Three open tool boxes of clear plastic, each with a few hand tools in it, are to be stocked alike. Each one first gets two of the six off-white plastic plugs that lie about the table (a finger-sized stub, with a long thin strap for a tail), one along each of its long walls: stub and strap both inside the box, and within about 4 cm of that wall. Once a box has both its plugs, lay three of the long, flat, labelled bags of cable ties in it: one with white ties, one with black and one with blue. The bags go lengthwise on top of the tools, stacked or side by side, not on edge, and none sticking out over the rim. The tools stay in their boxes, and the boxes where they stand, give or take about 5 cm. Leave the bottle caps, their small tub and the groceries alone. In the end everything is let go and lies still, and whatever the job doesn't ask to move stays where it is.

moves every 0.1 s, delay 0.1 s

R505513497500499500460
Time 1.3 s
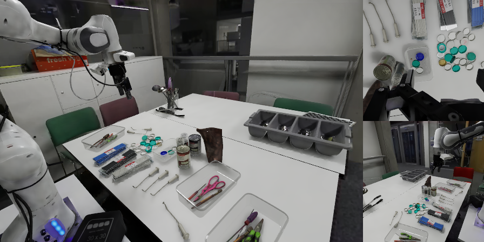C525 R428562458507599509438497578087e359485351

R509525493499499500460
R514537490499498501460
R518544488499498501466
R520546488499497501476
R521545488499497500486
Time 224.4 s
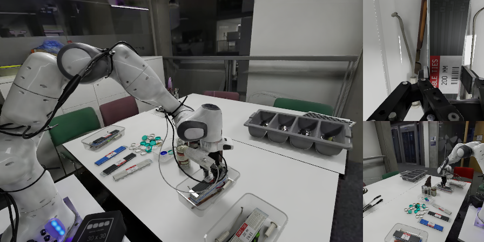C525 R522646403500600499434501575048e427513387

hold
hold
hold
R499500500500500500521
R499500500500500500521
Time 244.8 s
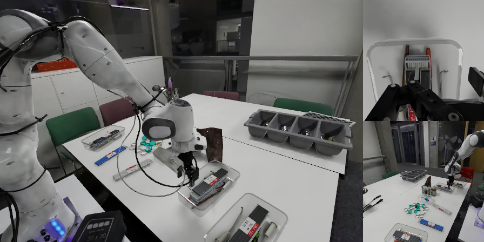C525 R493636393499600502434498575070e406494376

R447495524
R447495524498502499500
R448496523
R448496524
R448496523
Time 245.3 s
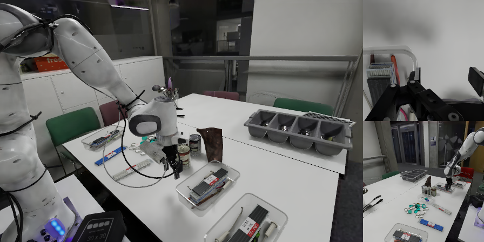C525 R478635404500600501435499576070e399490375

R449496523
R449496523
R450496522
R450497522
R450497521
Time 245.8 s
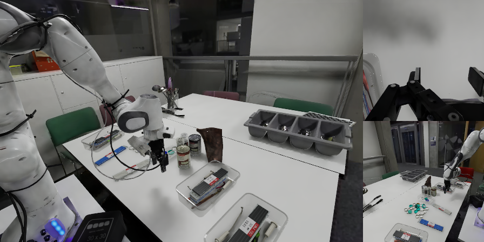C525 R463635416499600501435499576070e392488375

R450498521499502499500
R451498521
R451500521
R452501520
R453503520
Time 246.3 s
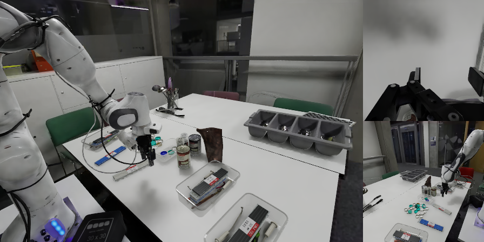C525 R447635428499600501436499577070e387487375

R453505519
R455508519
R456511517
R468509509
R473514506
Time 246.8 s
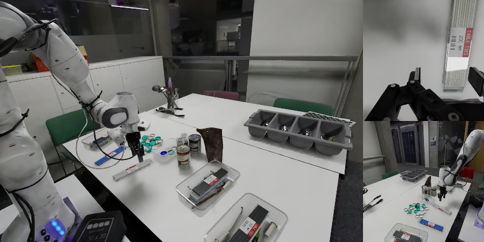C525 R432637438499600502436498576070e384487377

R477517504
R478519504
R480518503
R484518500
R488517498
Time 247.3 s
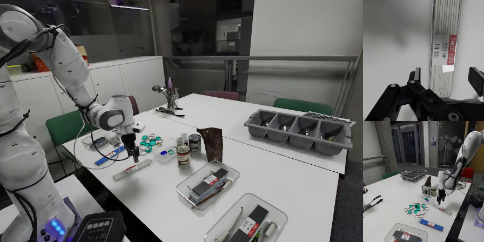C525 R426641443500600502436498577070e385488381

R491516497
R492515497
R492514498498501500500
R491513499
R492512499
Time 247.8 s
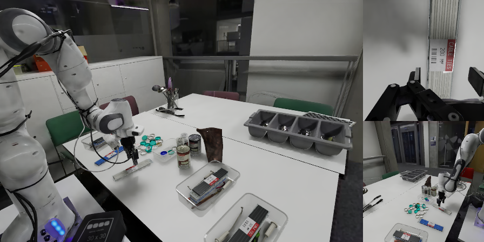C525 R424645443500600501436499577070e387489385

R493511499
R494509498
R494507498
R494505497
R494504497
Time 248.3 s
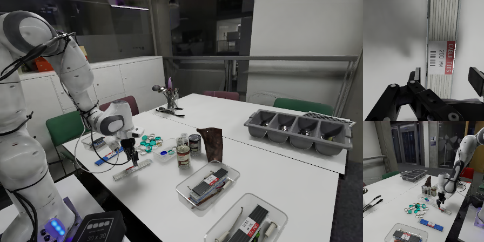C525 R423648443499600501436499577070e388490387

R494503497
R494503497
R495503497
R497502497
R499501496
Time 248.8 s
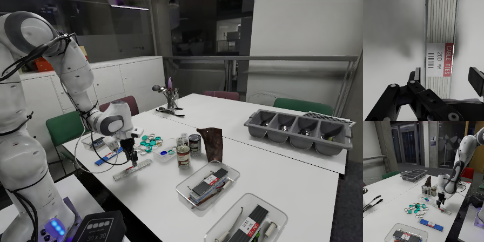C525 R422648444500600500437499577070e388491387

R500500497
R500500497
R501500497
R501499498
hold
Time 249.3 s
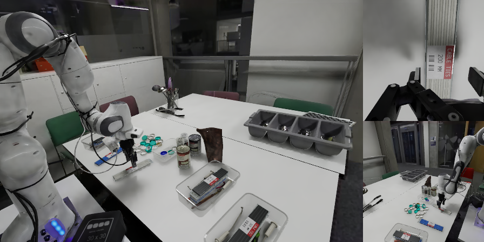C525 R422649443500600500437500577070e388491388

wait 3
R499502499
R499505498
R498507497
R498510497
R498512498
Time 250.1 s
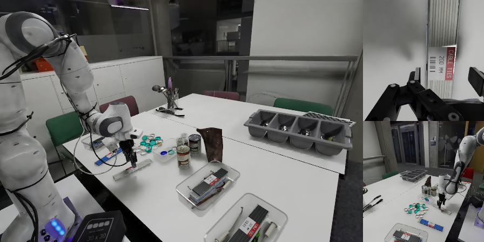C525 R422649442500600500437500577070e388491388

R499513498
R499512499
R500512500
R501513500
R501513501
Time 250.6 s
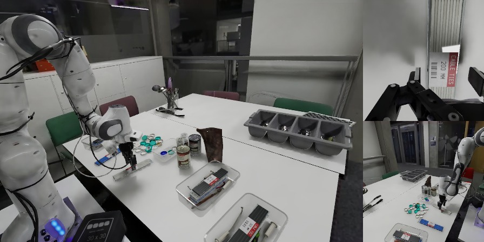C525 R421652441500600500437500577070e390492390

R501514501
R501514502
R501511502
R502508503
R502505504
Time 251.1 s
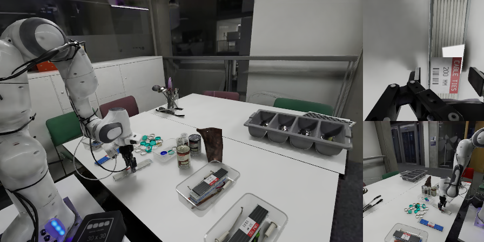C525 R421655440500600500437500577070e391494393

R503504504
R503503504
R503504504
R502504504
R502503503
R501502502
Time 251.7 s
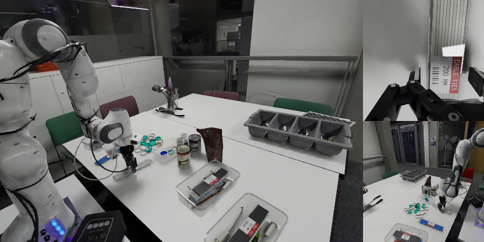C525 R421656441500600500437500577070e392494394

hold
hold
hold
hold
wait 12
R500499499500501500460
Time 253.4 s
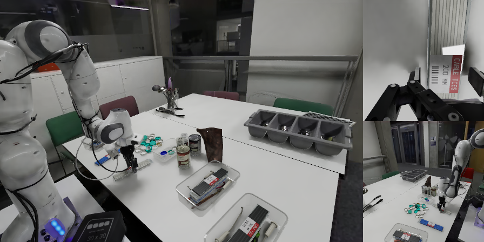C525 R421657442500600500437500577070e393495394

R499499499500501500460
R500499499500501500460
R499499499500500500460
R499499499500500500460
R499499499500500500460
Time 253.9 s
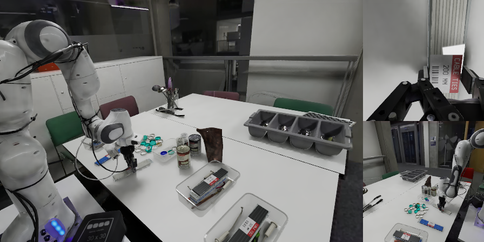C525 R421657442500600500437500578048e392495394

R499483499500500500460
R499467500
R494455507500498500490
R488448514501497499490
R479453522501496499490
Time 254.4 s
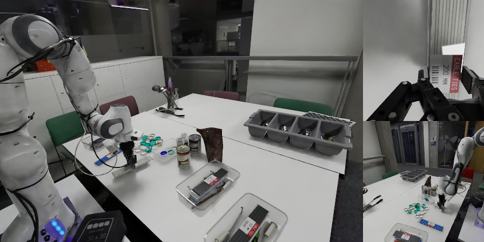C525 R421650443499600499437500577048e389491389

R473461527501495499490
R469472531501495500490
R469480534501495500490
R470487538500495500490
R470491541500495500490
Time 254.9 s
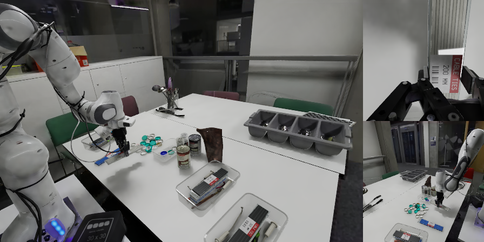C525 R411636452500600500432500573048e379487380

R471494543500495500490
R470497545500495501490
R470502546500494501490
R470505547499494501490
R469508547499494501490
